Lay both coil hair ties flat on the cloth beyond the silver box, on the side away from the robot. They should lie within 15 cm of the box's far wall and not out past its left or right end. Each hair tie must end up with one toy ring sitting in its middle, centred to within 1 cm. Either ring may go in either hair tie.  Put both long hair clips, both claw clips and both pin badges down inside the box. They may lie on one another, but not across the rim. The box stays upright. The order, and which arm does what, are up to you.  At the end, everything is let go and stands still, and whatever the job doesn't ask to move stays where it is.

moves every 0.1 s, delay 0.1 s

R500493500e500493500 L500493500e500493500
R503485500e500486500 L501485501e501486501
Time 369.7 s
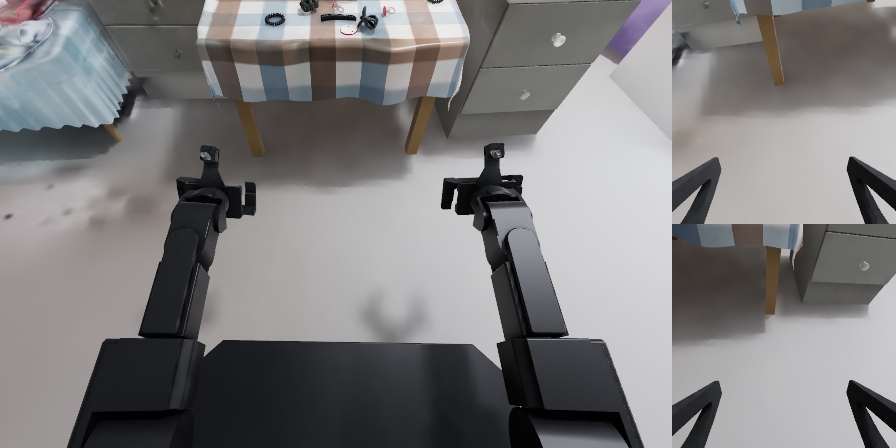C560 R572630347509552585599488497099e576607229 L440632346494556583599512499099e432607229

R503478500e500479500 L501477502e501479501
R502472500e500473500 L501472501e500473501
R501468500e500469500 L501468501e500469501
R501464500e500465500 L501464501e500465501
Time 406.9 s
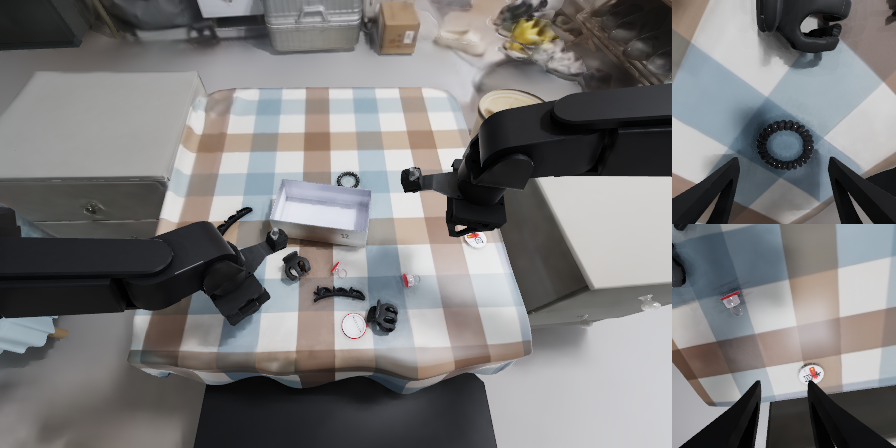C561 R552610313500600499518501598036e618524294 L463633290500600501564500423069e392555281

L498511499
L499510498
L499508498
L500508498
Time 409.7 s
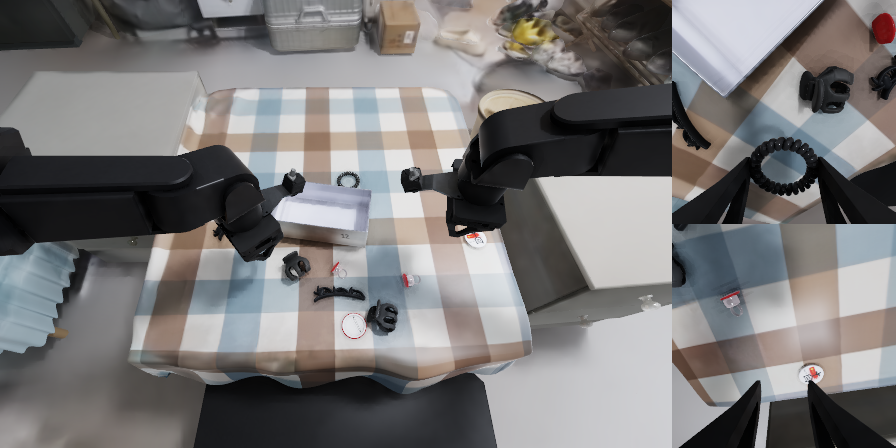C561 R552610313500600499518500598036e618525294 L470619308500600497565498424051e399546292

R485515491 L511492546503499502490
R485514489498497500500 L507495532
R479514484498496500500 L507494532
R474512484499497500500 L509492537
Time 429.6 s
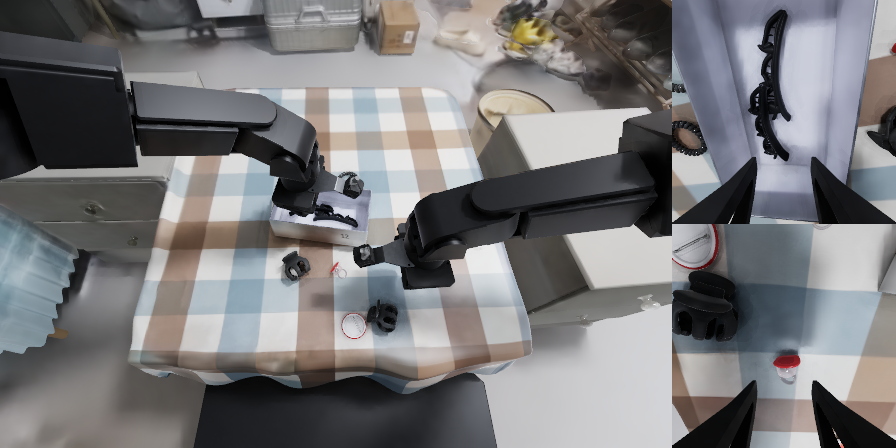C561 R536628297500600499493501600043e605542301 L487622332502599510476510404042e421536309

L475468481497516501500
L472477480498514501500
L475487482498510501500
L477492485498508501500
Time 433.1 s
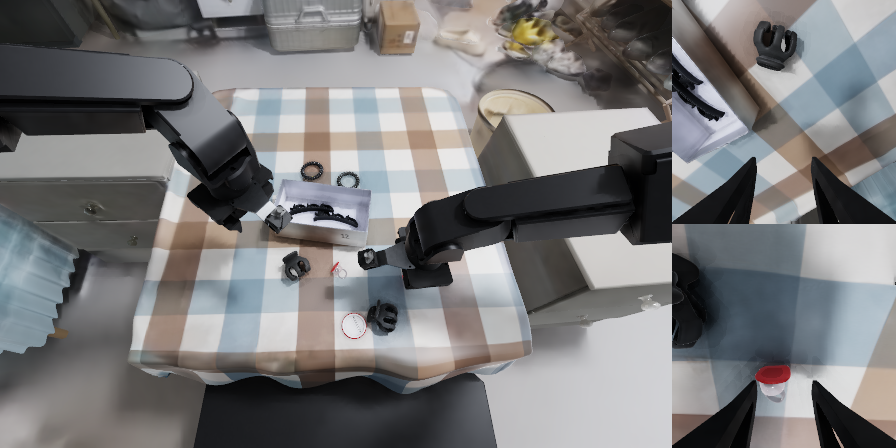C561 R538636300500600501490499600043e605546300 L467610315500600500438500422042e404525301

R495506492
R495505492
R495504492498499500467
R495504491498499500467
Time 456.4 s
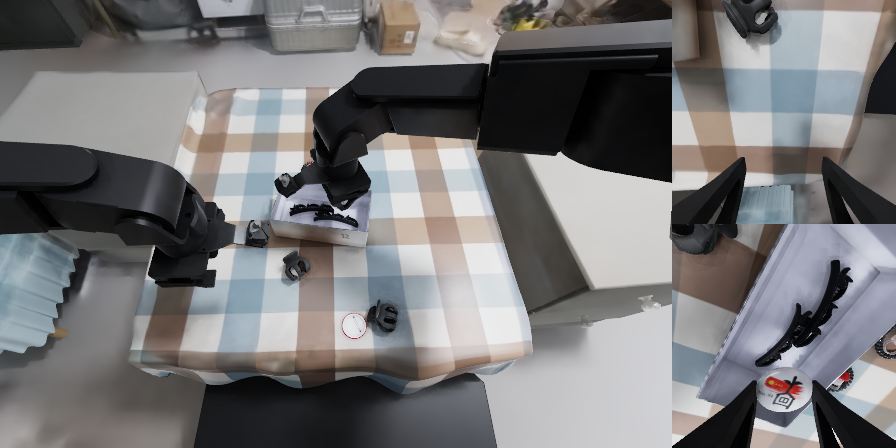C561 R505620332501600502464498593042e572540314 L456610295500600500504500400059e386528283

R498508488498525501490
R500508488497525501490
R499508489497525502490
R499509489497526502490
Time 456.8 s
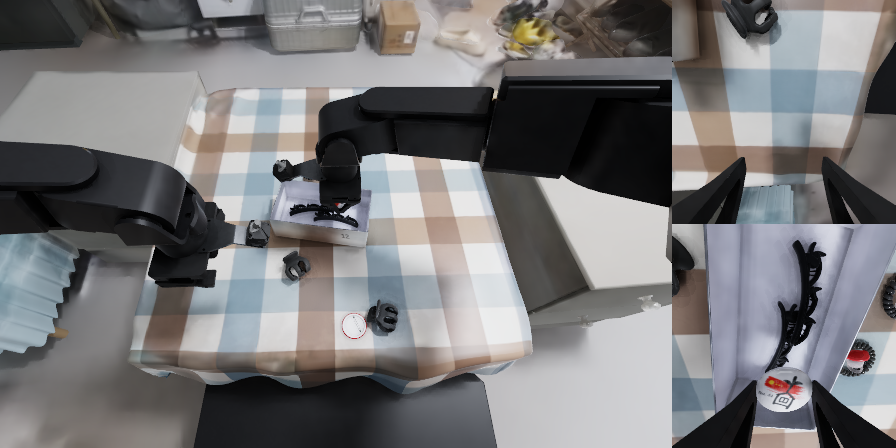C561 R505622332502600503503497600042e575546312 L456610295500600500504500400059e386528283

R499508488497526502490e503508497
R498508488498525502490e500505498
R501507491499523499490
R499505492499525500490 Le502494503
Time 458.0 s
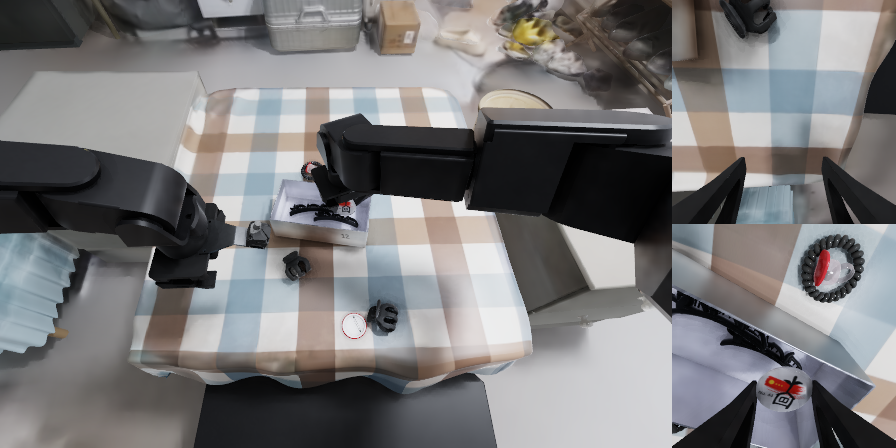C561 R507625332502600501595498531042e573557308 L456610294500600500504500400059e387527284

R492508490498525502490e485513495
R495506494499526500490
R496512494498515501490
R495518493498503501490
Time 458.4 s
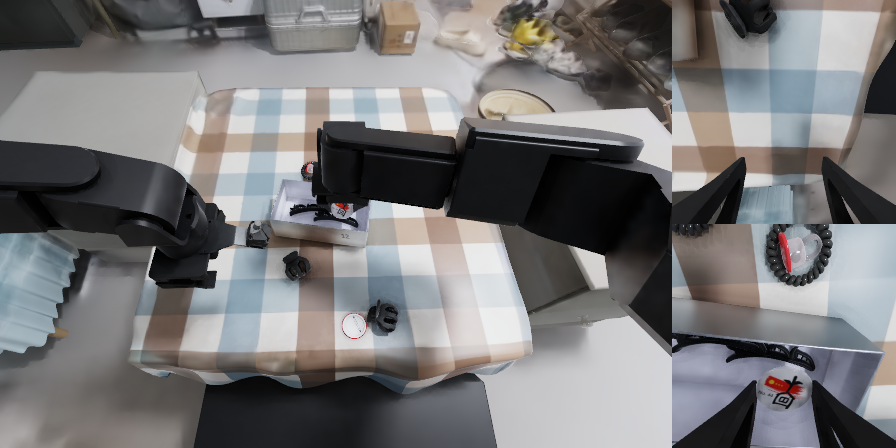C561 R506626330501600501600499496042e569561307 L456610294500600500504500400059e387526284

R500516494
R499512495
R497508494499500500514
R497507494499500500511
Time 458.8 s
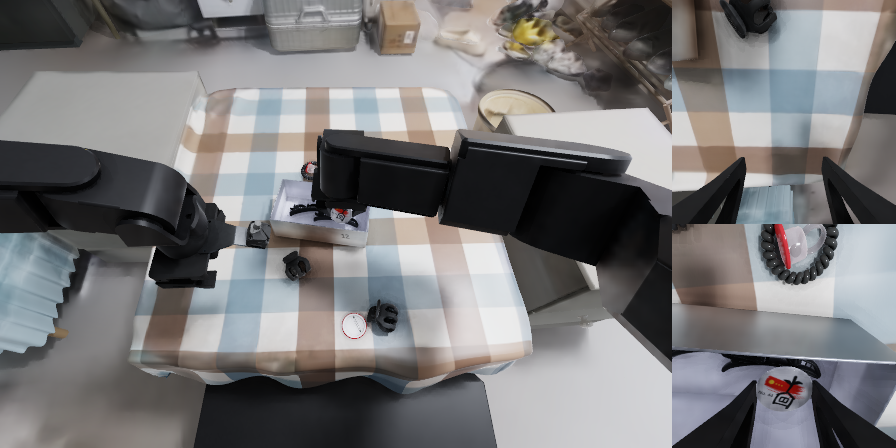C561 R506630330501600500600499494042e568564305 L456610294500600500504500400059e387526284

R497506493498500500509
R497506493
R497506494
R497506494
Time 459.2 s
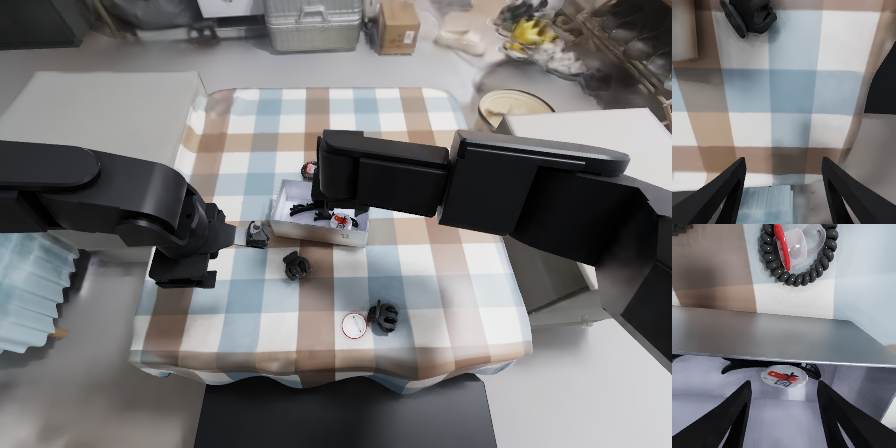C561 R506630330501600500600499494051e568565305 L456610294500600500504500400059e387526284

R498493495
R500479498
R500461500501496500515
R501447504503492501515
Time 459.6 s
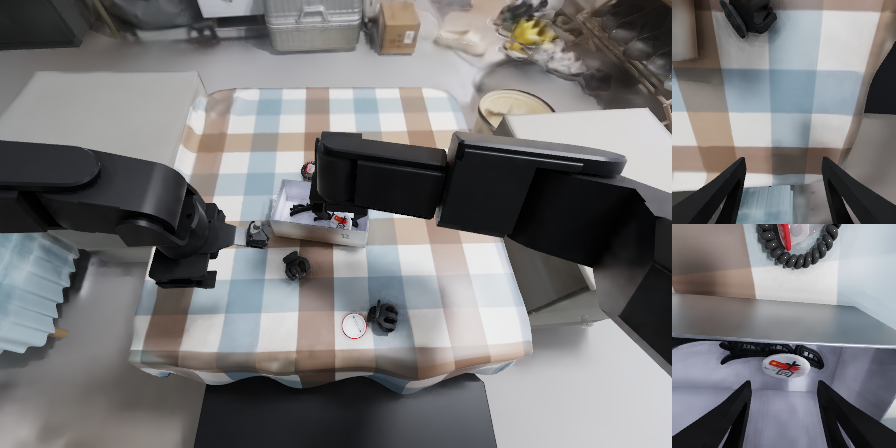C561 R505628328501600497600499493054e568563306 L456610294500600500504500400059e387526284

R515448496503483501509
R532457487502476500500
R547476476501473499500
R550487472502473500500e557466494
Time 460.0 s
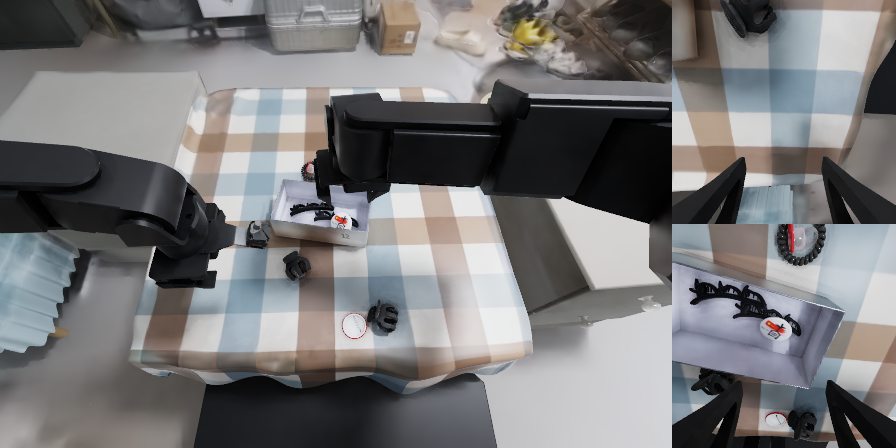C561 R511611325500600499599500517065e578549310 L456610294500600500504500400059e387527284

R552495467500473500500e556468489 L508507498
R553492470501473499500 L517515496
R552493471502474499500 L532518489
R552495468500474499500 L540519482
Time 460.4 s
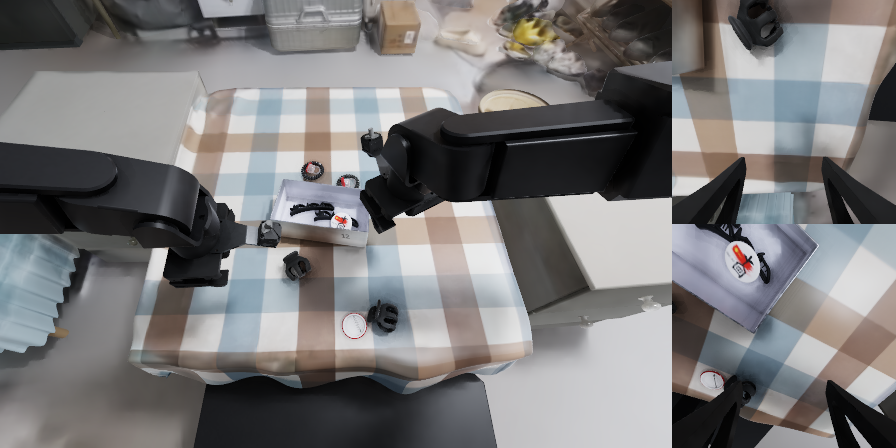C561 R530610313500600499585501553065e599539305 L461613295500600502506502400059e391529288

R552494468500474499500 L548512482
R553494471501475499500 L552507480
R548495472500478499500 L554503480
R543495474500481499500 L554501481
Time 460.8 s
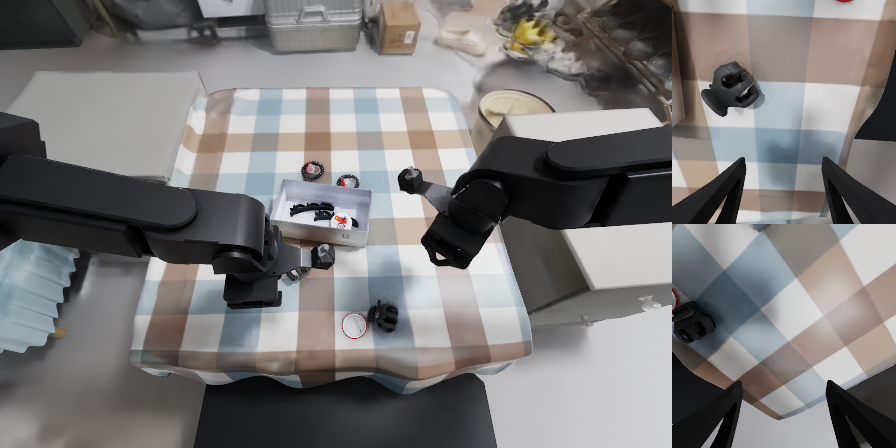C561 R549610301500600499559501581065e618530294 L478618289498600501506501400059e407541300

R533495481500485500500 L554501483e558518527
R526495485500489500500 L554503483e562513525
R514495493501494500500 L545508483
R506495497e508502490 L540511490
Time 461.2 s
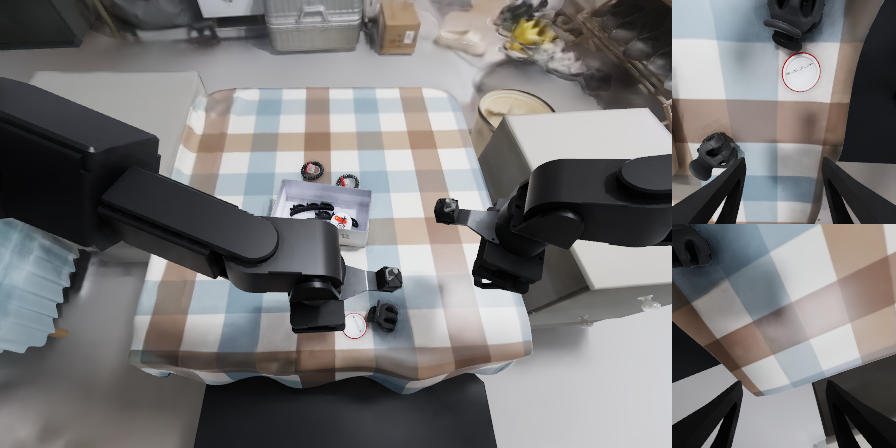C561 R561610294500600499542501591065e628524284 L500618282501600500504500400059e429549309

R501495500e505504493 L527517493e538510506
R500497499 L520520493e531507504
R501499496 L507518497
R502499496 L502516502
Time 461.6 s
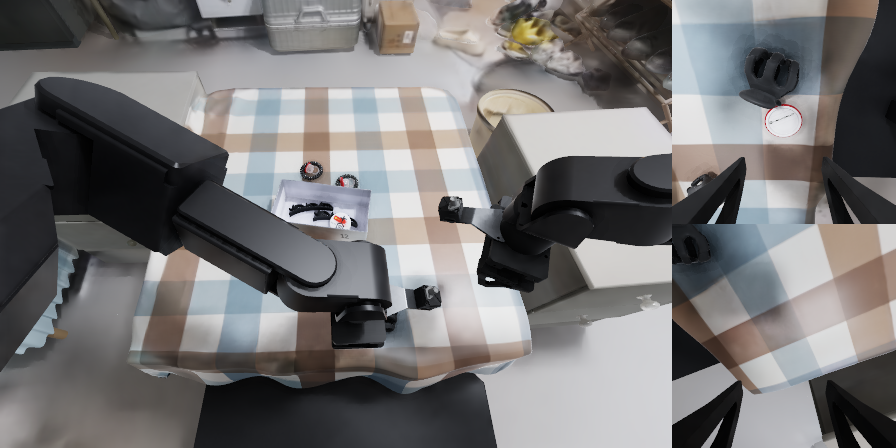C561 R561609295500600500541500591065e629525282 L510623278501600500503500400059e443553312

R501498497 L498514502
R500499498 L498512499
R500499498 L498508499
L499504499
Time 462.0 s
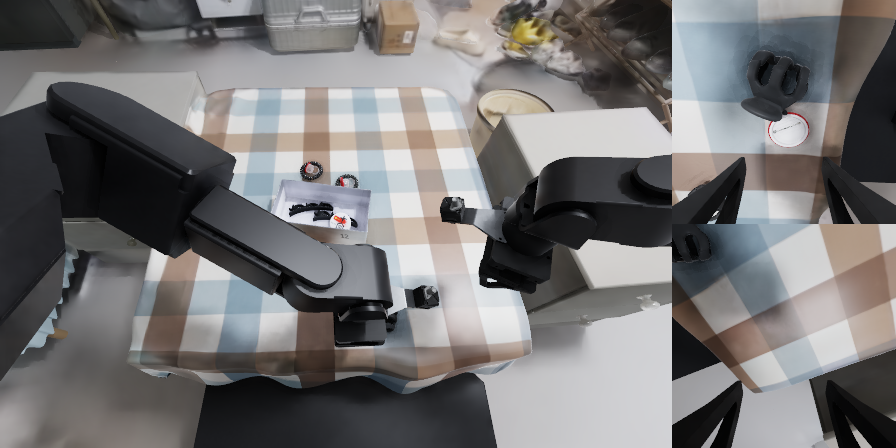C561 R561609294500600500541500591065e630525282 L510627279500600500504500400059e445554312

L499503499
L499503499
L499503499
L499503499
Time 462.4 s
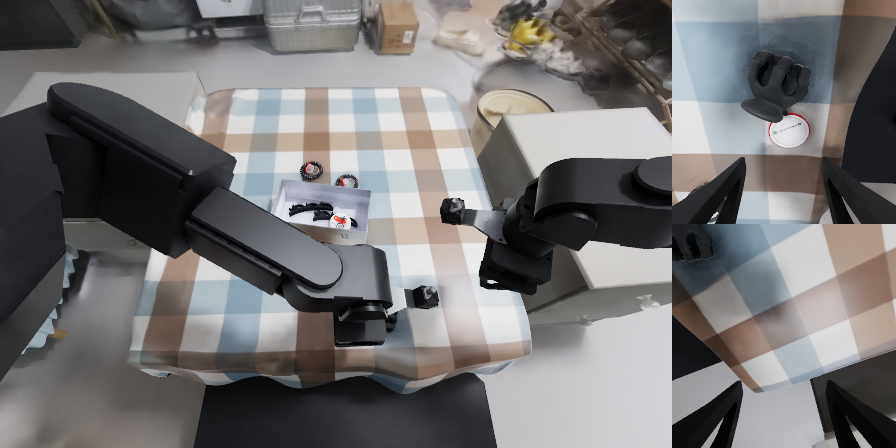C561 R561609294500600500541500591065e630525282 L511627279500600501504500400059e445554311

L499502499
hold
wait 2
L500506499500499500500
L500511498
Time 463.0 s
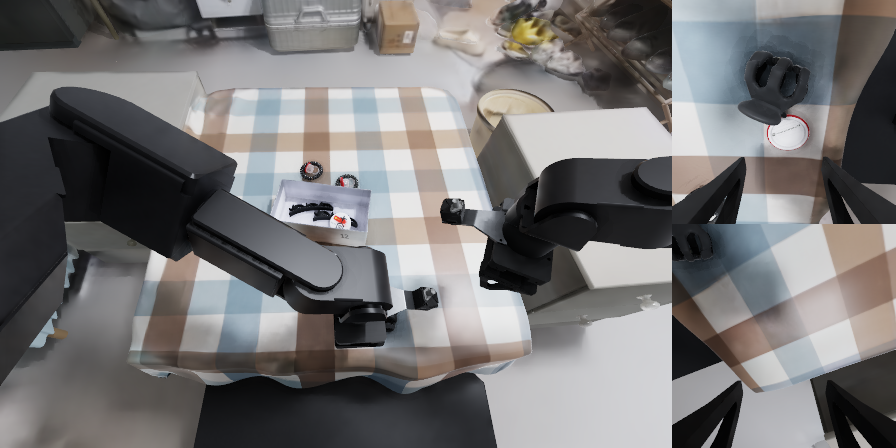C561 R561609294500600500541500591065e630525282 L511628279501600500505500400059e445555311

L500515497
L501515498500498500500
L501513500
L501512498
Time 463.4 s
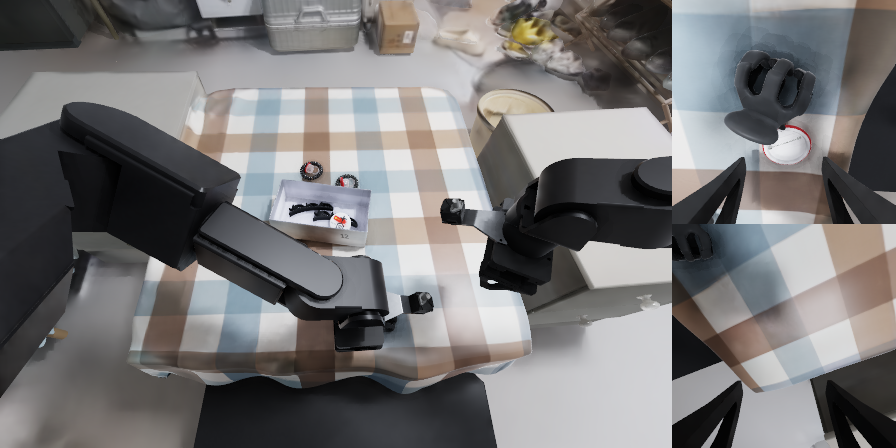C561 R561609294500600500541500591065e630525282 L510634279501600500506500400059e445559310

L501509500
L502507500
L502505500
L503505499e498508495
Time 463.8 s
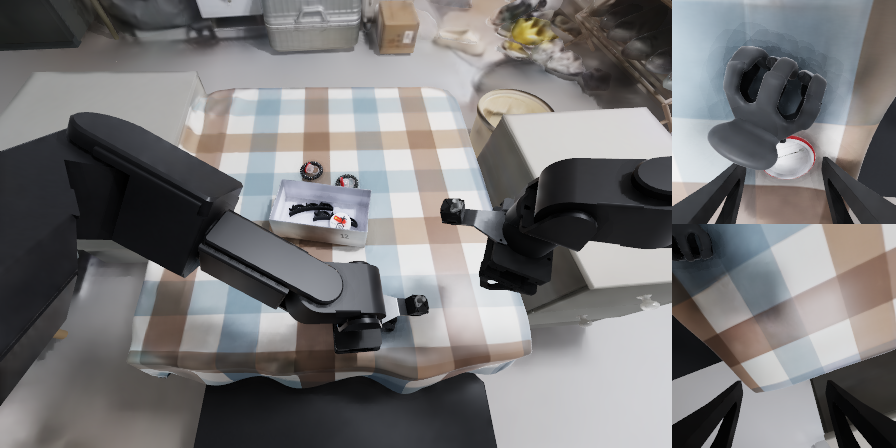C561 R561609294500600500541500591065e630525282 L510638279500600500508500400059e445561309

L503503499e498508495
L501504498
L501503499
L501503499
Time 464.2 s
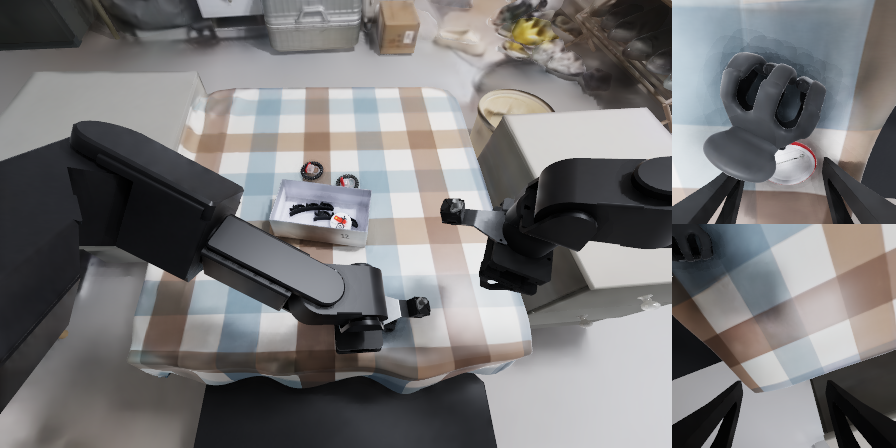C561 R561609294500600500541500591065e630525282 L511638279500600501506501400059e445562308

L500503499499499500461
L500503499499499500461
L499502501500499501474
L499503501500499501479
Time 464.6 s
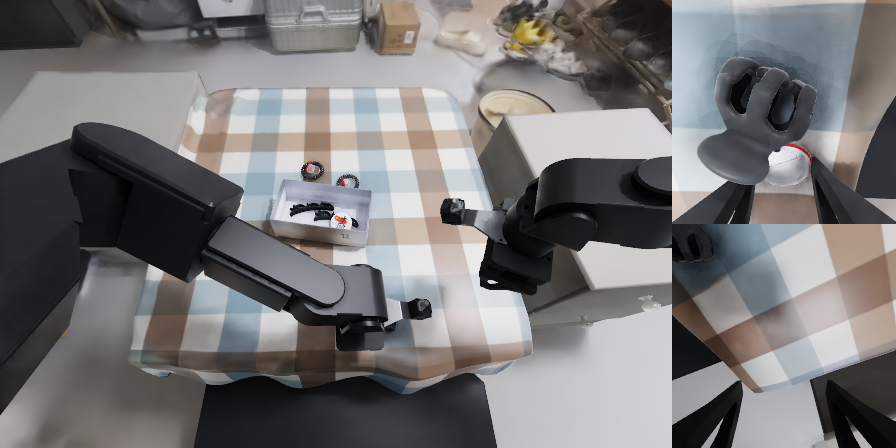C561 R561609294500600500541500591065e630525282 L511638278501600500505500400042e445563308

L498503501500499501479
L497503501499499501479
L495492506
L494481511
L490469520501488500490
L488458528502477499490
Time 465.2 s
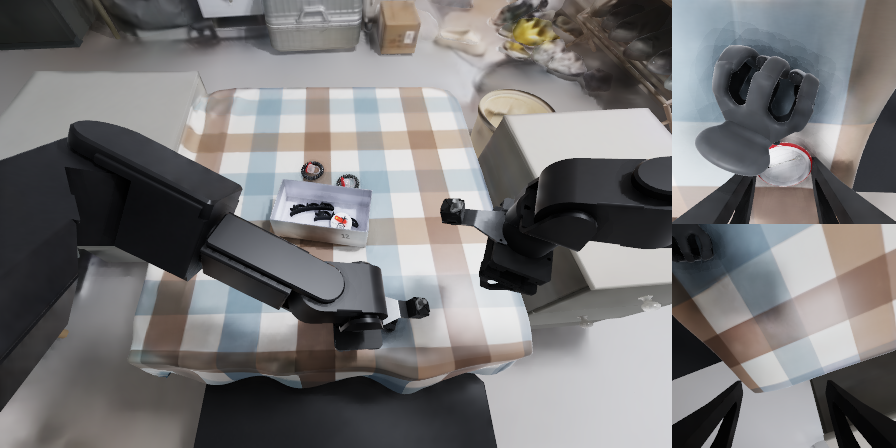C561 R561609294500600500541500591065e630525282 L510637279499600499509499400042e443562308

L487457530501473498490
L487460531501473497490
L485465536501472498490e478471505
L482470539501472498490e480468505
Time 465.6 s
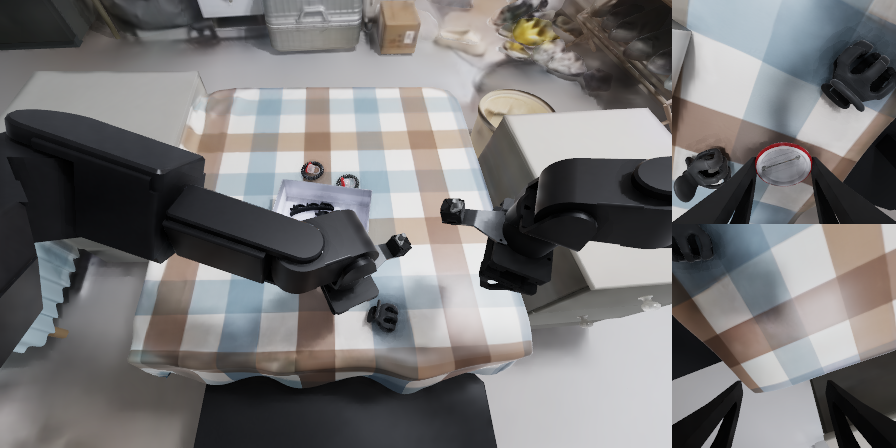C561 R561609294500600500541500591065e630525282 L504624290499600498547499412042e434557308

L481474547504473499490
L479481545502471499490
L478489547501470500490
L478493546501470499490e484489496
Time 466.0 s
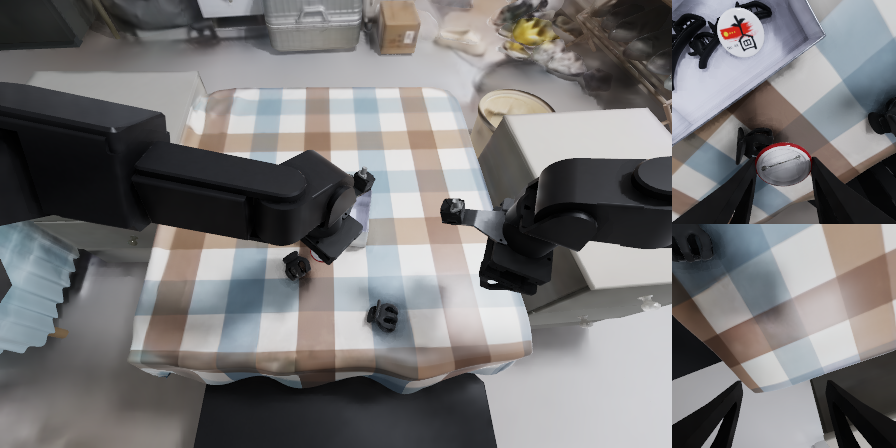C561 R561609294500600500541500591065e630525282 L497616307500600500577500436042e426549308

R491508497500499500500 L477497545501470499490e487491497
R483517494500498500500 L475495547502472501490
R466519487499495500500 L480492544502475500490
R456517485499493500500 L484494535501480499490
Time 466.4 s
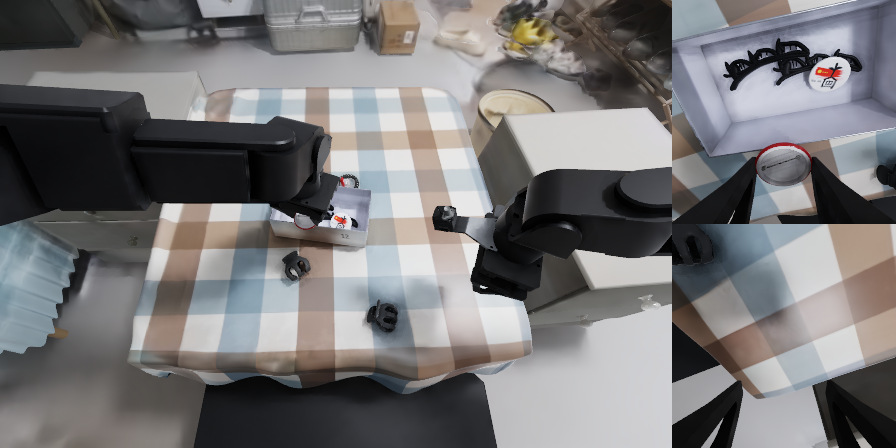C561 R558613293500600501540499591065e626529285 L489617322499600499596500471042e422549307

R446509481499491501500e456534534 L490500519500489499490
R445504479498492500500e451533532 L494506508500495500490
R446502480498493502500 L497509499
R449502485500493502500 L499507499
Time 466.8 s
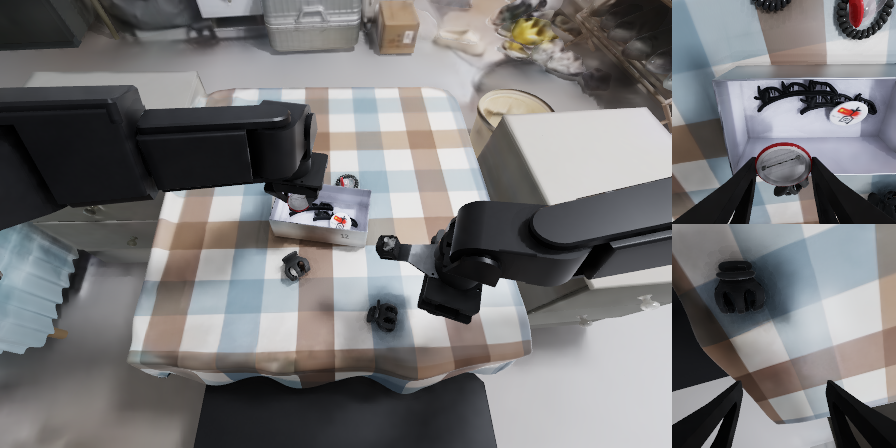C561 R540617286502600499532501595065e611541297 L486618329499600500599501485042e422550306

R462506488500495501500
R471510491500496501500e464510515 L501498501e500493502
R487512498e478503509 L502496501e500492503
R497514503 L501495501
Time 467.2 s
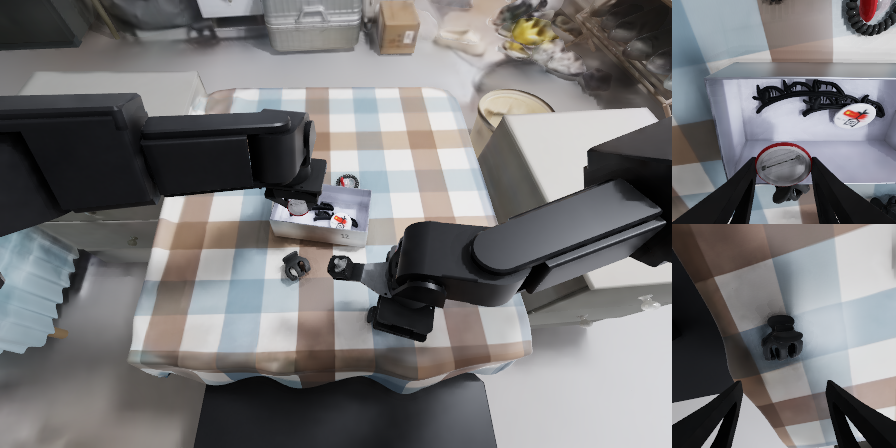C561 R525619281499600499526501597065e596548304 L486621328500600498599500486042e422551306

R500511506 L501492506
R501510505 L501492505
R500507502 L501494502
R500504502 L502496500
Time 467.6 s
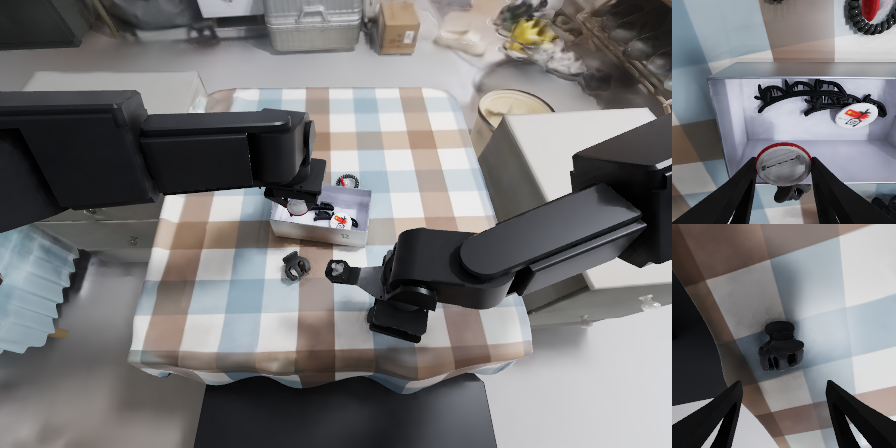C561 R526623282500600499526501596065e594549305 L486620329499600499599501486042e422550306

R499502503 L501498500
R499502503
R499501502
hold
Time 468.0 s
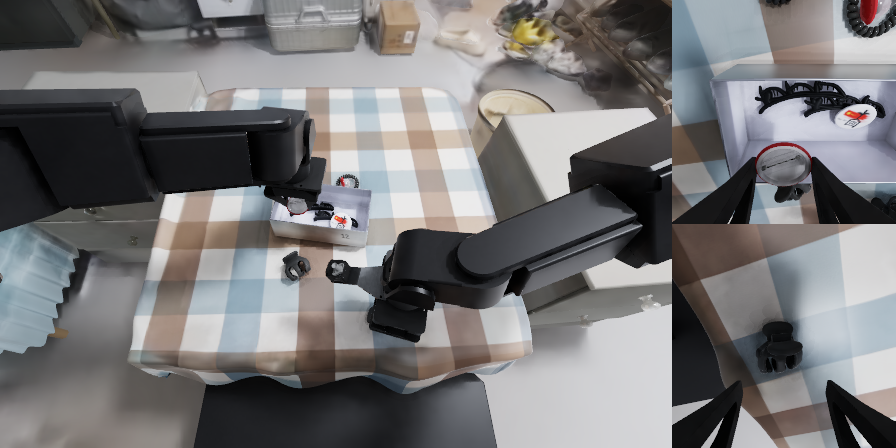C561 R526623282501600499527501596065e594549305 L486620329499600500599501486042e422550306

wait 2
R498496500500491500500 L504507500500501499490
R496493500500483500500 L508515502
R495491504502480500500 L505523500
R494489510503481501500 L504529498499500500490
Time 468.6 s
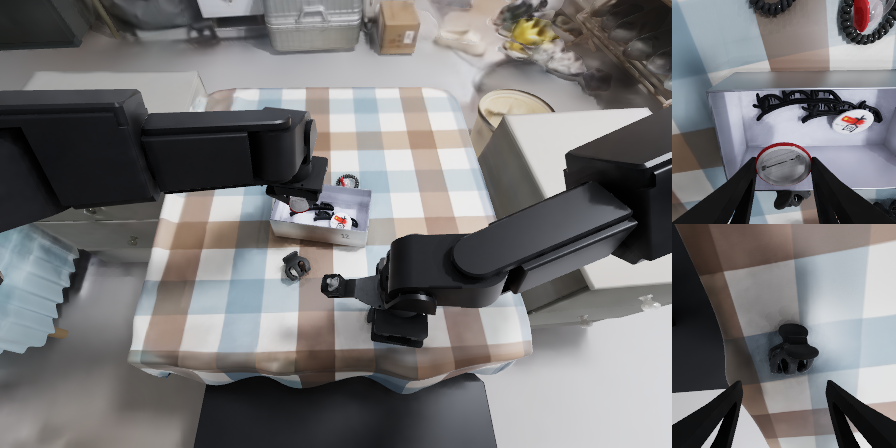C561 R524623280500600497511503599065e592548306 L487622331500600502599500484042e422551306

R494492507502481500500e494486506 L503524497
R494492508502481500500e494489505 L500518499
R491494507502482501500 L502512501
R490493510503482501500 L502510499
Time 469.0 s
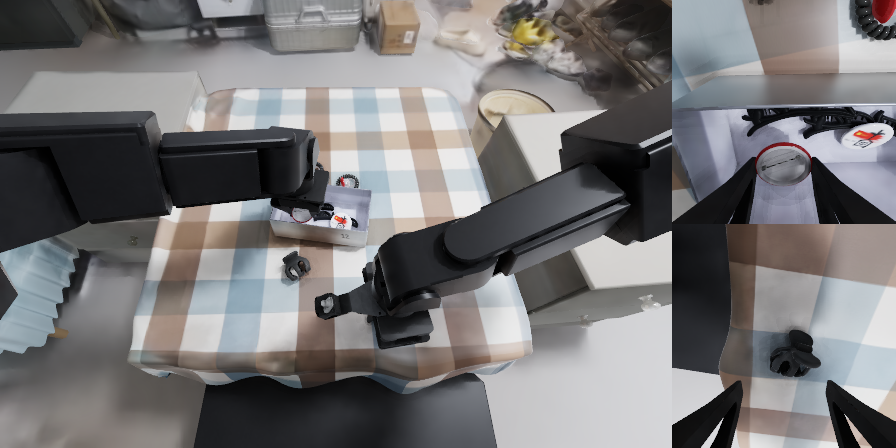C561 R522622279501600496481504598065e589543308 L487629330501600501599500484042e424555305

R493499510503489500500 L503507498499500500514
R498506508503497499500e501508498 L503504499500500500511
R502509505e507514494 L503503500500500500509
R499509499 L503503499
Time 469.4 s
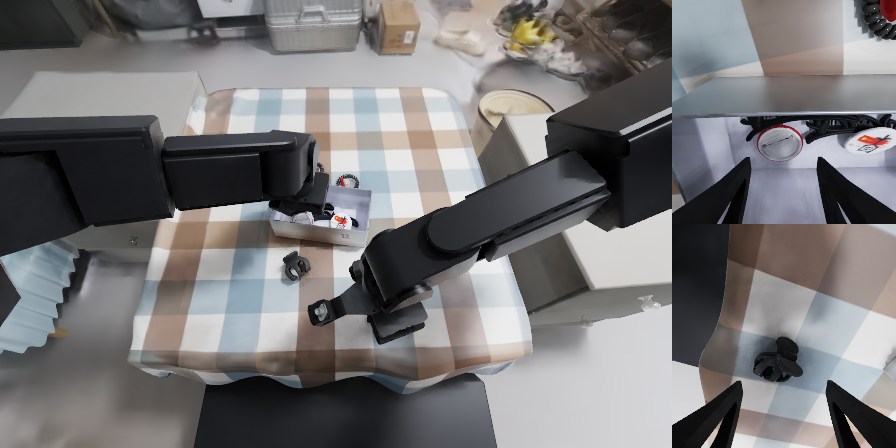C561 R520622281501600500467500594065e585541310 L487630330500600501599500484051e424556305

R502504502 L503503499
R502500504 L502502499
R502499503 L501489499
R502499503 L500476500
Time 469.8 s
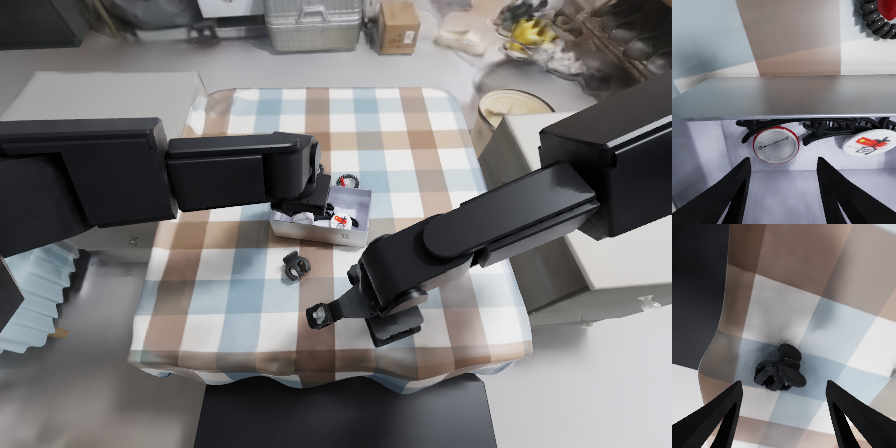C561 R519624281501600499467501595065e586544309 L487631330500600500599500484051e425556305

R502499502 L500463501501505500515
R502499502e508504496 L499454503502509499515
R502499502e508504496 L492463502502518500509
L486476497501526501500
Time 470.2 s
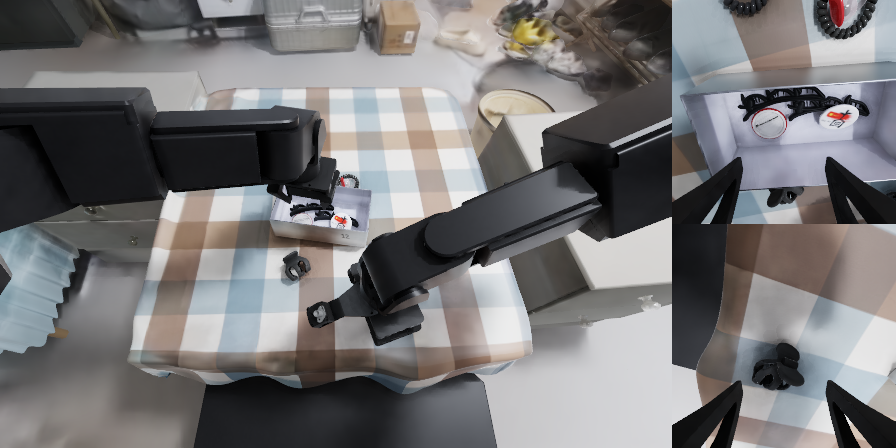C561 R520624281500600500468501595065e586545309 L490618330502600500597498474064e423549307

L480484494501527502500
L479483495501527502500
L477486494501527502500
L476489494501527502500
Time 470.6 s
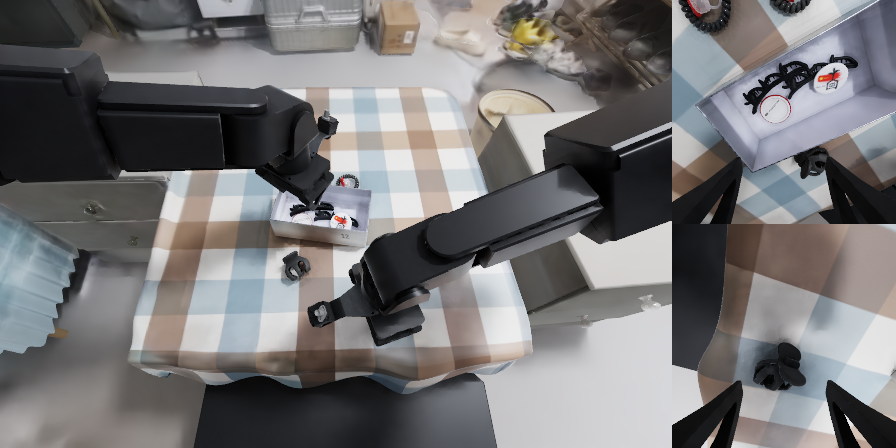C561 R520624281500600499468501595065e587546308 L486612328502600500578498437065e417538307

L475492492501527501500
L474494492501526501500
L474496492500526502500e483476492
L475497492501526502500e486477493
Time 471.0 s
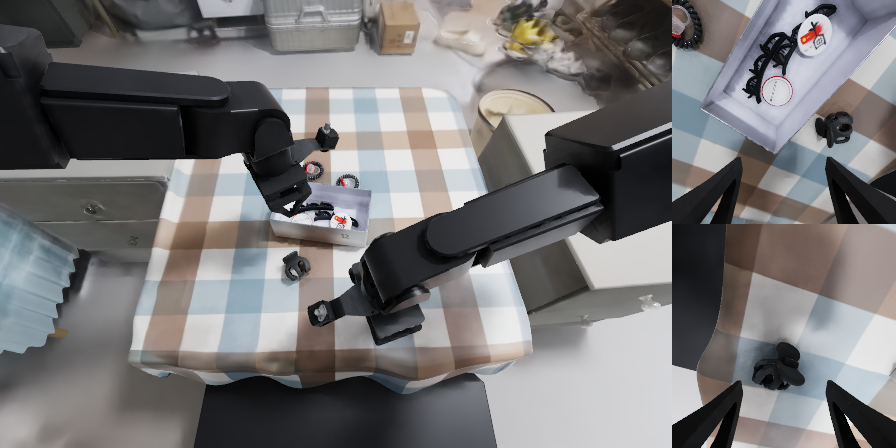C561 R520624281500600499468501595065e587546308 L480610324502600499545498411065e410531304

L474497495502526502500
L473498493500525501500
L473499493500525502500
L473498496501525502500
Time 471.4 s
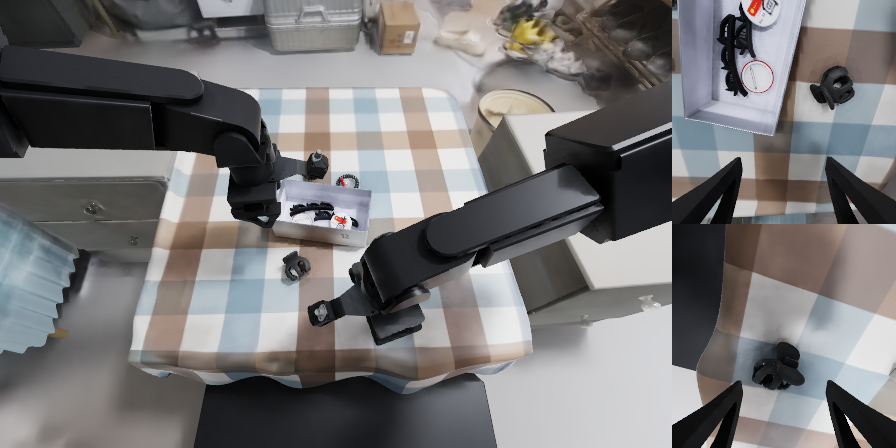C561 R520624281500600500468501595065e587546308 L474610320502600499503499400065e406525302

L474497496501525501500
L474498496501524501500e486493490
L474498495500524502500e487496489
L477498494500524501500
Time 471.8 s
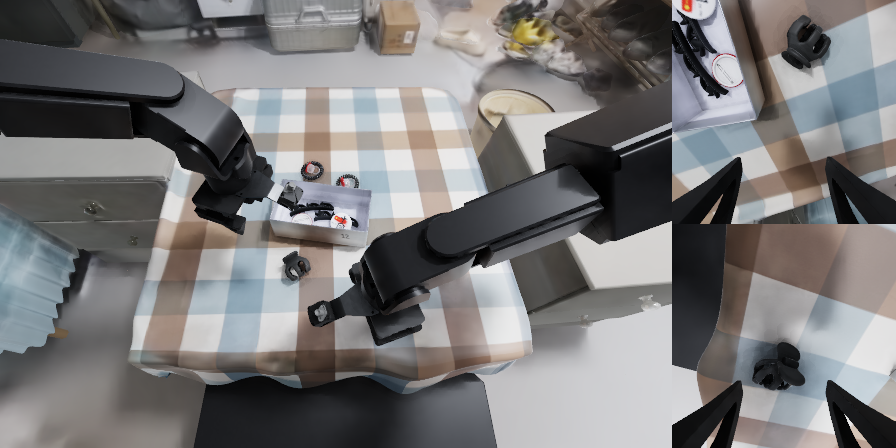C561 R520624281500600499468501595065e587546308 L466610317501600500462500408065e403521300

L479497495501524500500
L479497492500525499500
L487496494500513499500
L496496494
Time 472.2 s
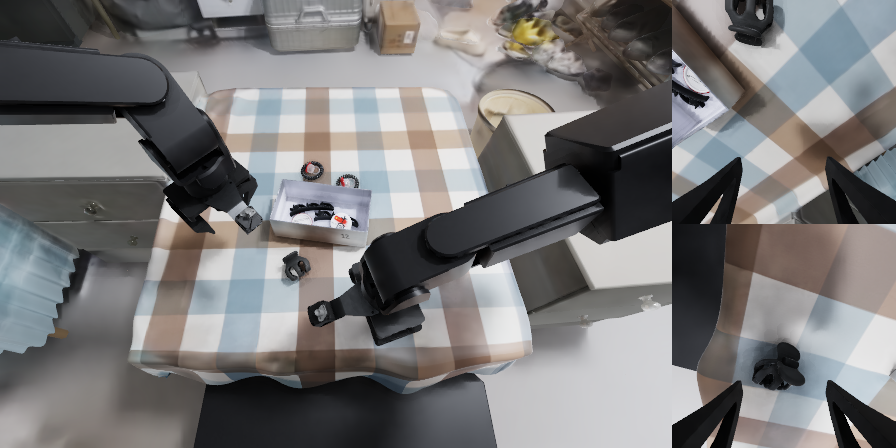C561 R520624281500600499468501595065e587546308 L458610316500600501432501427065e400521298

L499499495
L498499496
L498499496
L498499496
L497499497
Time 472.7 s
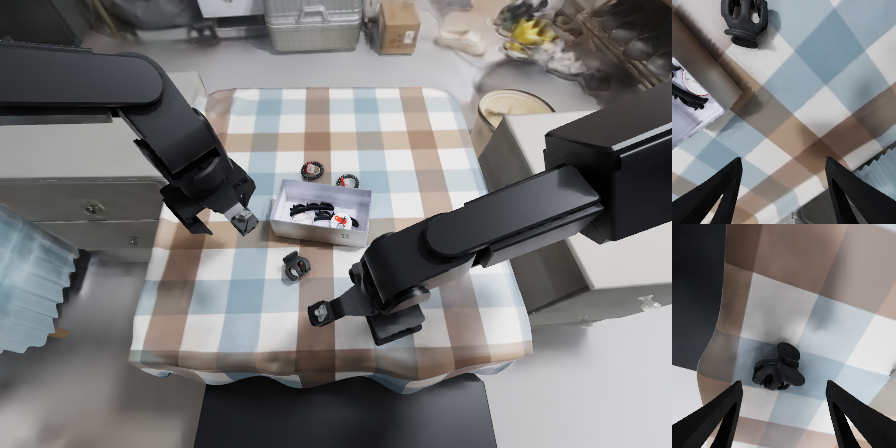C561 R520624281500600499468501595065e588546308 L458609315500600501431501428065e399521297

L497499498
hold
hold
hold
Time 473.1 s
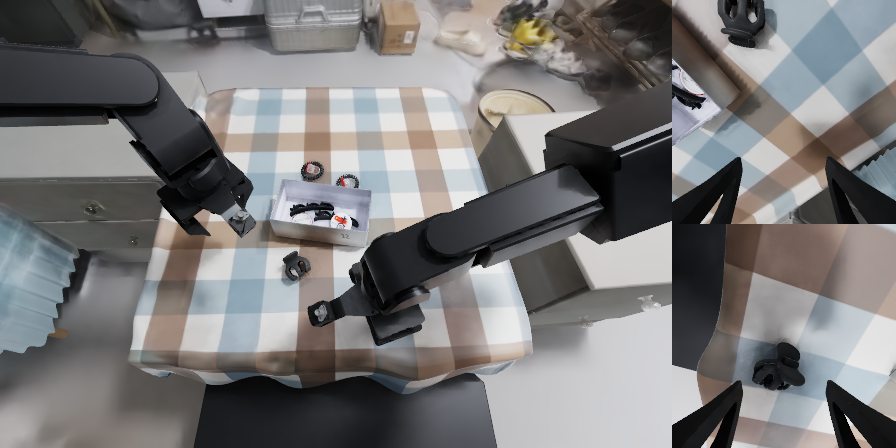C561 R520624281500600499468501595065e588546308 L457609315501600501431501428065e398521296

hold
R500497500500508500500
R501494500500516501500
R502493496499518501500
R503491492498517501500
R500491491498517502500
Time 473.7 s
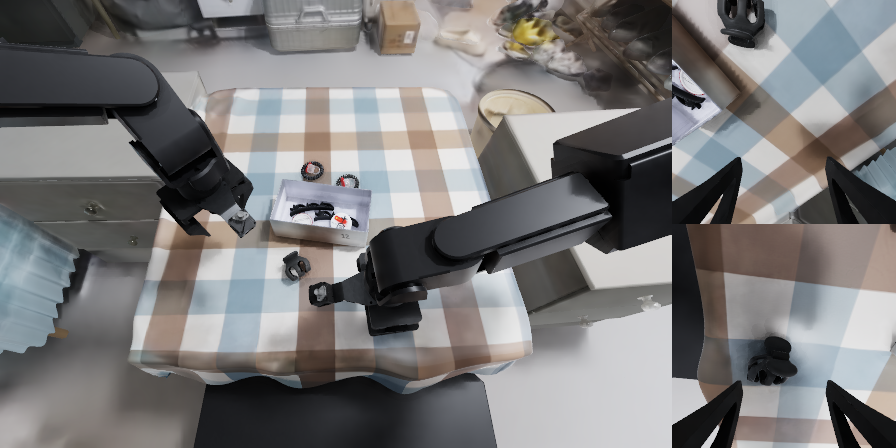C561 R521624284501600502490498599065e591549306 L457609315501600501431501428065e398521296

R501491492498517502500e502500499
R503492492498517501500e500497501
R504492493499515500500
R503491495500516501500
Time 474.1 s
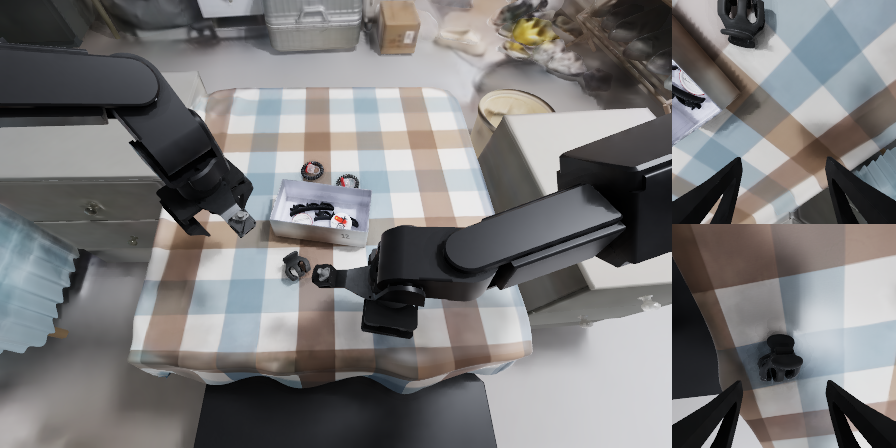C561 R522622283500600500518499598065e593551304 L457609315501600501431501428065e398521296

R505493493499517501500e501500500
R505496491498516501500e499499501
R505495493499515500500
R502498495499508501500
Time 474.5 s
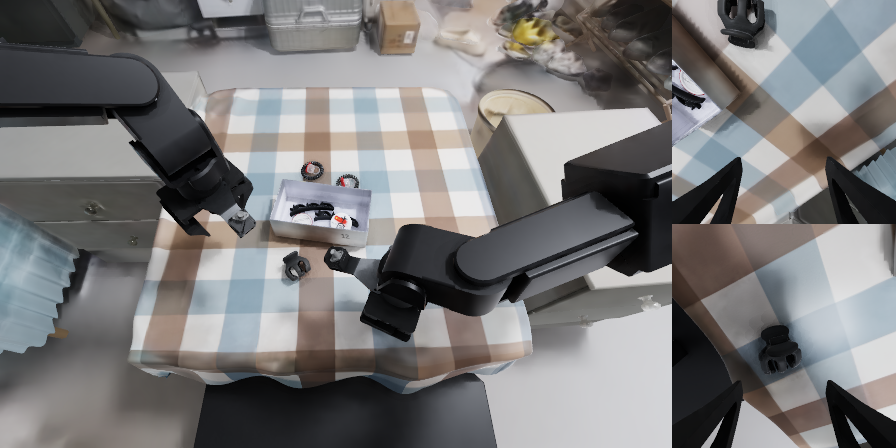C561 R524621283501600501545499590065e593553304 L457609315501600501431501428065e398521296

R498503492
R500505495e494495504
R500504497e492492506
R502503499
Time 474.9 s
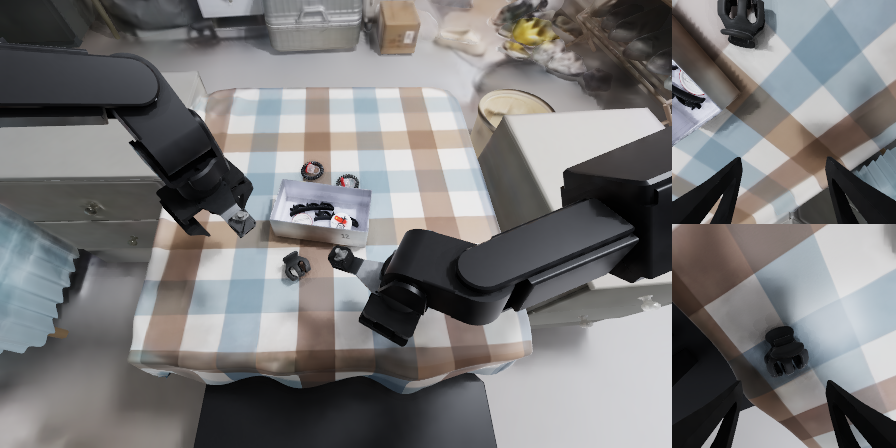C561 R525623280498600498549502587065e594554303 L457609315501600501431501428065e398521296

R498502504
R497500504
R498499502
R498498500
